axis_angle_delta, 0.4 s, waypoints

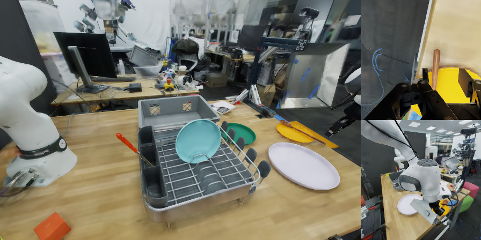R 500 -266 82, 21 4 -98, -17 99 0, 46. Camera 180 578 496, 80 -24 -54, -28 -96 2

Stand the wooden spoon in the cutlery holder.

position: 1.0 0.0 -4.4; rotation: 0.39 0.48 -0.78 0.1; gripper: 4.6
